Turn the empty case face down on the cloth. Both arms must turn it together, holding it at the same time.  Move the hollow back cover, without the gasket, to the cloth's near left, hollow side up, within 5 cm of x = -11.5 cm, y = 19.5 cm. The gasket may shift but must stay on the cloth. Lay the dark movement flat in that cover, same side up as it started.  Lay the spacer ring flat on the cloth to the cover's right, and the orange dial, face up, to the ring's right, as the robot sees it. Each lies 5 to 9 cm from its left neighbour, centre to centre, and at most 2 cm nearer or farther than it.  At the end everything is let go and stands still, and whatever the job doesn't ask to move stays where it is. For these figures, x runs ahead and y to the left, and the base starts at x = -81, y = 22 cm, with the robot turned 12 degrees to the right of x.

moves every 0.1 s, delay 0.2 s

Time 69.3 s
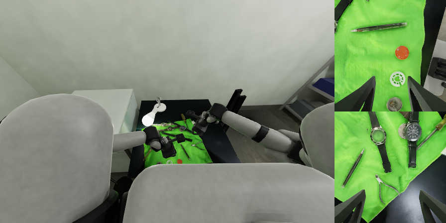C545 R544644351479596517553496585072e601575280 L508653316544590505529492405043e425565276

R470508511497492494494 L478483511503502490500
R471511511496492492494 L481481509503503487500
R472511508496492494500 L480483508503502489500
R470511509496491494495 L479484506502502489500
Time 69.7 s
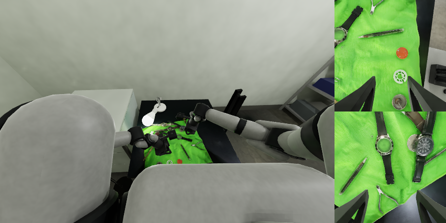C545 R533652353490599507542497591061e587573292 L502645320562578507521492403043e418556270

R471515510496490493495 L479483505501503486500
R476514508496492494500 L480486507501502489500
R480517505499496498500 L479488506502501490500
R490526504 L483484505502502488500
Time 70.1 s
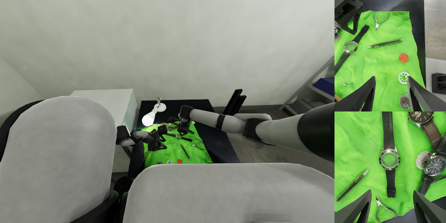C545 R525659355498600501532500595057e574572299 L496639322574567506515492401043e414551266

R497531502 L481485506502502489500
R499521496 L478482508502503487500
R499505500 L477477508503504483500
R496497503 L483486506502501489500
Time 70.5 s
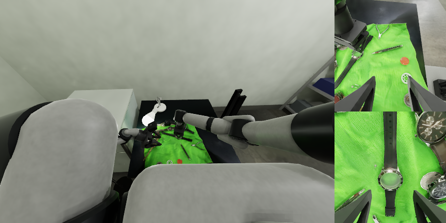C545 R521669356500600500530500596056e565574300 L490632324584554504509493401043e413549263

R498495505 L485489505501501491500
R500496505 L487485505501503489500
R501496504 L484485508502502489500
R501497503 L492490505501500493500
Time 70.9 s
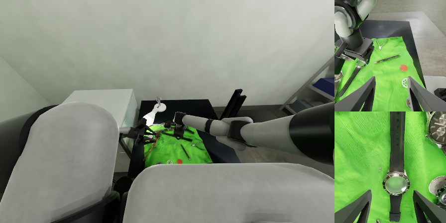C545 R521670355500600499530501595056e564576299 L482625326593537501503495400043e412551262

R500498502 L495493503501501494500
L494491504501501493500
L492490506501500493500
L494491504501500495500
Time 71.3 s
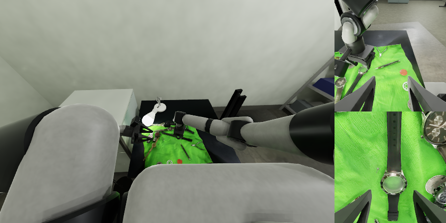C545 R521670356500600500530500595056e564576299 L479622327596527499500497400043e413553262

L495493504501501495500
L494492505501501495500
L495492505501500495500
L496493504501500496500
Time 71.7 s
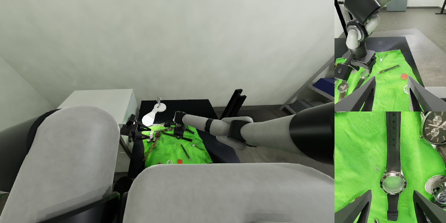C545 R521670356500600500530500595056e564575299 L477619328598521497498498400043e413555263

L497495503
L499497503
L499497502
L499497502
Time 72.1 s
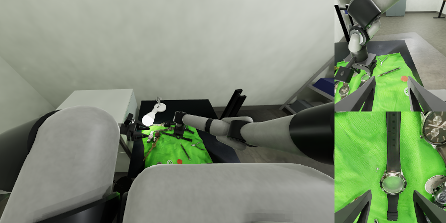C545 R521670356500600500530500595056e564575299 L476618328598518497497499400043e413556263

L499497503
L499498503
L499498502
hold
hold
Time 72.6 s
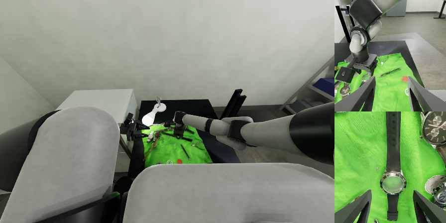C545 R520670356500600500530500595056e564575299 L476618329598518497497499400043e413556263

hold
R500504501
R500508501
R499508500
R498507498
R498508497
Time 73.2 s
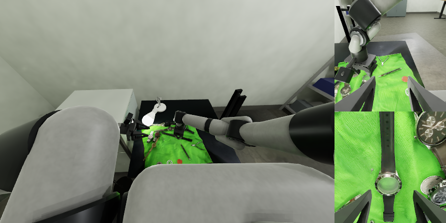C545 R521670358500600502530498596056e563575300 L476618329598518498498499400043e413556263

R499510496
R500509497
R498507497
R498506497
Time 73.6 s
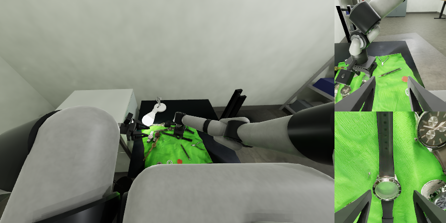C545 R521673358500600502530498596056e561576300 L476618329598518498498499400043e413556263

R499504497
R499503497
R500502498
R500502497
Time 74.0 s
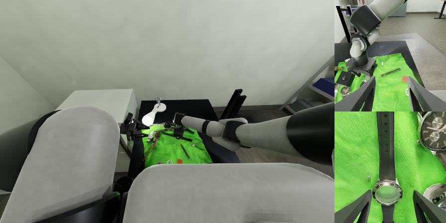C545 R521674358500600502529498596056e560577299 L476618329598518498498499400043e413556263

R499501497
R499501497
R500501497
hold
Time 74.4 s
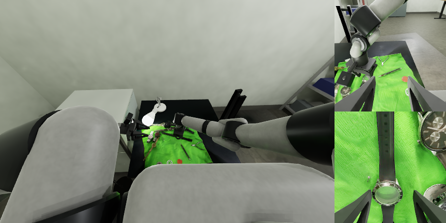C545 R521675358500600502529499596056e560577299 L476618329598518498498499400043e413556263

hold
hold
R500500500499501500460
R500500500499500500460
R499499500499500501460
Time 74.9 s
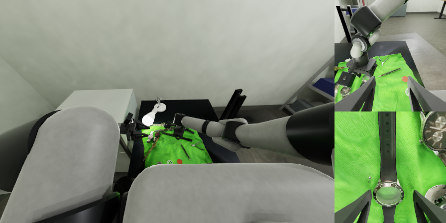C545 R520675357500600501530499596050e560577299 L476618329598518498498499400043e413556263

R501499500500500500460
R500499500500500500460
R499499500500500500460
hold
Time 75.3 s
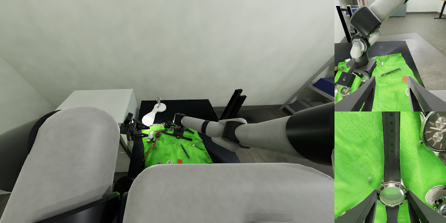C545 R520675357500600501530499595041e560577299 L476618329598518498498499400043e413556263

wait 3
R500488500
R500476500
R500467498
R504461502
R505462501
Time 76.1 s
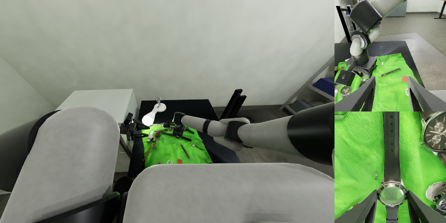C545 R519670356499600501530500595041e562576299 L476618329598518498498499400043e413556263

R506463498499498500490
R507463495499496500490
R509462495500496500490
R508476498
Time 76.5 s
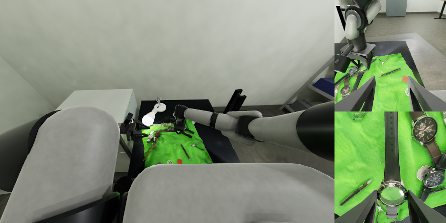C545 R520654355498600500527500596041e571569301 L476618329598518498498499400043e413556263

R508477496500497499490
R508471492499496499490
R508464488498495500490
R507473498
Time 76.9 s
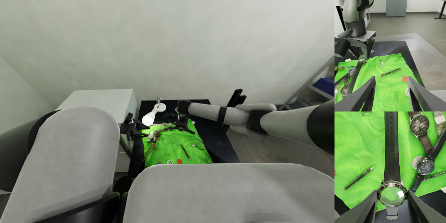C545 R522645354499600501523499597041e577563302 L476618329598518498498499400043e413556263

R509474498501497499490
R508470493500496500490
R509465488499495500490
R508474497
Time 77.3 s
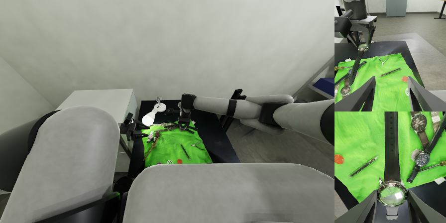C545 R525633350498600500516500599041e583554302 L476618329598518498498499400043e413556263

R508474497500497499490e508473499
R507469492499496500490e510468497
R509463491500495500490
R506473499501497500490
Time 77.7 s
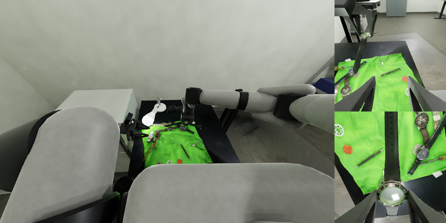C545 R527624348499600500512500599041e587546301 L476618329598518498498499400043e413556263

R505474497500497499490 L509495502500499495500
R504469492499495500490 L518491504500499490500
R505461491499494500490 L524489504501499487500
R506474497501497500490 L516493502501500491500
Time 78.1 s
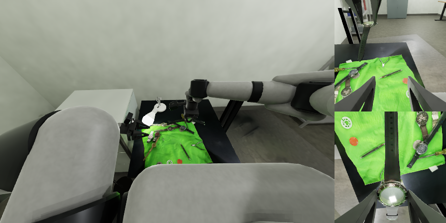C545 R529613346500600500506500600041e591536299 L477617330599514499499499400043e414557263

R502474497501497500490 L515493502500500492500
R499471493499496500490 L518491504500499490500
R499461493499495500490 L523489505500499487500
R500472498501497500490 L515494502500500491500
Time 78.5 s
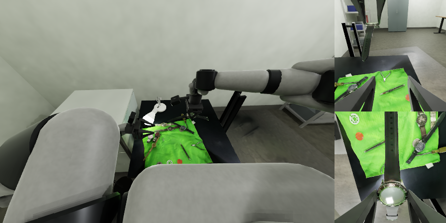C545 R531602344500600500501500600041e593528296 L484614331600500499499500400043e416563264

R497473498501498500490 L514494503501499492500
R494469496499498500490 L517491505501498490500
R492462495499497501490 L522489505500499487500
R494470501 L516493502500500492500
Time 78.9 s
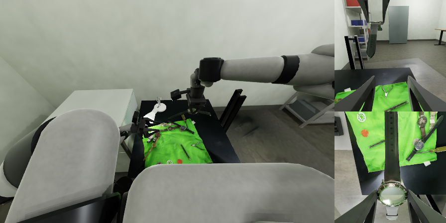C545 R530592342500600499496501600041e594520294 L491610333599487500500501400043e419569265

R493474498 L514493503500499492500
R490471496499498500490 L516491505500498490500
R487464496499497500490 L523489506500499487500
R490471501 L516494501500500492500
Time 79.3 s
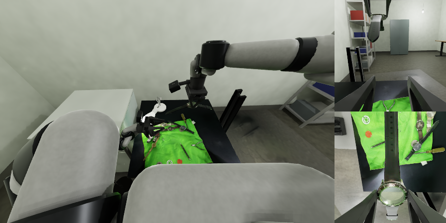C545 R528581341500600499494501600041e593513292 L497607334597474501502501400043e422575265

R496489500 L518491504501499489500
L525486507501498484500
R499500498 L535483507500499480500
R499500498e497494499 L536483506500499480500
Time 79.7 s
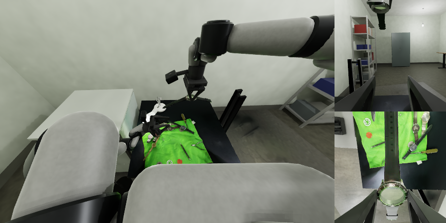C545 R525571342500600502491498600041e591508291 L505603337590457503504502400043e430584266

Re497494499 L533483507500498480500e541531499
L532481507500498480500e544529499
R499497502 L531480505500499481500
L527481504499499483500
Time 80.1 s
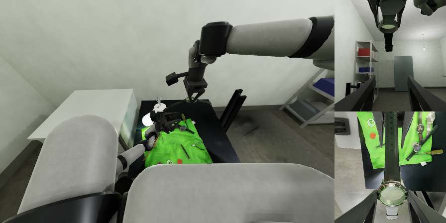C545 R525573341500600498492502600041e591508291 L517597339577437503506502400043e443594267

L519483504500499487500
L513485502500499491500
L509486501500499493500
L508487501500499494500
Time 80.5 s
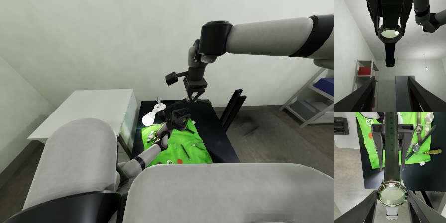C545 R525572341500600500492500600041e590508291 L526590341562422503506501400043e456600268

L508488501500499494500
L507490501500500495500
L506493500499500496500
L506493499499500497500
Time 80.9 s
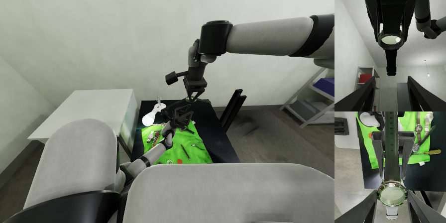C545 R525572341500600500492500600041e590508291 L529586342556418504508501400043e460601269

L506493499499500497500
L506493500500500496500
L504494501
L502497500
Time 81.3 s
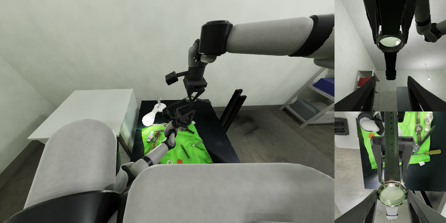C545 R525572341500600500492500600041e590508291 L531583342552415504508501400043e462602269

hold
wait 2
L506492499
L511485499
L512481499
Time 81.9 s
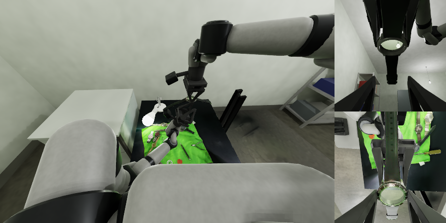C545 R525572341500600500492500600041e590508291 L531582342551414504508500400043e463602269

L510482501
L508484501
L508487501
L505491500
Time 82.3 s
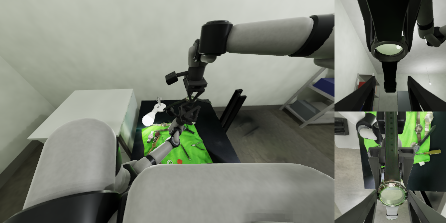C545 R525572341500600500492500600041e590508291 L535577342550414504508500400043e464602270

L502495501
L502496500
L502497500
L502497500
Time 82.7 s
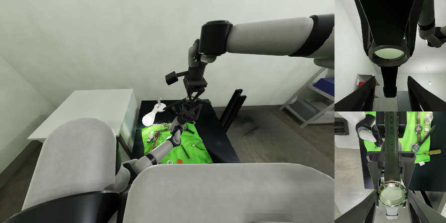C545 R525572341500600500492500600041e590508291 L536575342551414504508500400043e463601271

L501497500
L501497500
L501498500
hold
hold
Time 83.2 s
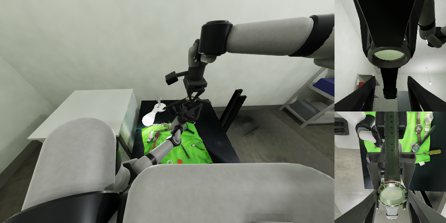C545 R525572341500600500492500600041e590508291 L536575342551414504508500400043e463601271

L500499500499500500495
L500499500500500500495
L500499500500500500491
L500500500500500501491
L499499500500500501491
